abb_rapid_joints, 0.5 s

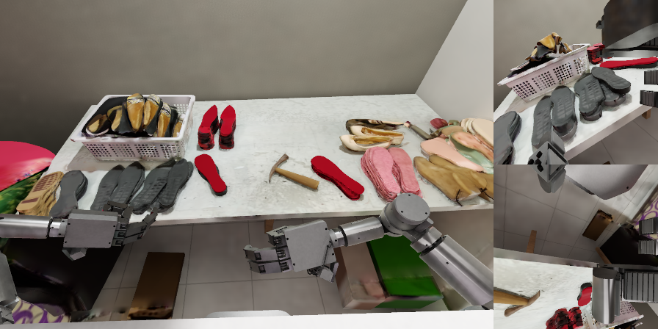R joints -85 83 -122 95 88 -68 61, 330 -107 90, 38 15 -91, -21 -95 -24, 124, tips -60 -28 152, -103 -169 146, -78 -190 142, -6 -90 64. L joints -93 -74 -129 89 -73 -118 -11, 450 389 118, 81 33 -48, 33 -94 -9, 129, tips -61 47 147, -95 192 126, -73 218 119, -11 105 32. Torso joints 15. Base. Camera 58 -2 734, 69 -1 -72, -2 -100 -1
T_ROB_R: MoveAbsJ [-85.4,82.5,-122.3,95.3,88.3,-68.2,61.2], vmax, fine, tool0;
T_ROB_R: g_MoveTo 123.9;
T_ROB_R: Set_thumb [-60.0,-28.3,151.8];
T_ROB_R: Set_index [-102.5,-169.2,146.0];
T_ROB_R: Set_middle [-78.2,-189.6,142.2];
T_ROB_R: Set_ring [-5.7,-90.2,63.9];
T_ROB_L: MoveAbsJ [-92.7,-73.8,-129.4,88.6,-72.7,-118.2,-11.1], vmax, fine, tool0;
T_ROB_L: g_MoveTo 129.0;
T_ROB_L: Set_thumb [-61.5,47.1,146.6];
T_ROB_L: Set_index [-94.7,191.8,126.1];
T_ROB_L: Set_middle [-73.4,218.5,119.3];
T_ROB_L: Set_ring [-11.1,104.8,32.3];
Set_torso [15.0];
Set_base [0.0,0.0,0.0];

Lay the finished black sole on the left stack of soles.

T_ROB_R: g_MoveTo 124.0;
T_ROB_R: Set_thumb [-60.3,-28.4,151.8];
T_ROB_R: Set_index [-102.9,-169.6,145.9];
T_ROB_R: Set_middle [-78.5,-190.1,142.1];
T_ROB_R: Set_ring [-5.7,-90.1,63.9];
T_ROB_L: Set_thumb [-61.6,47.1,146.6];
T_ROB_L: Set_middle [-73.6,218.7,119.1];
T_ROB_L: Set_ring [-11.1,104.8,32.4];
Set_base [23.8,-7.5,2.5];
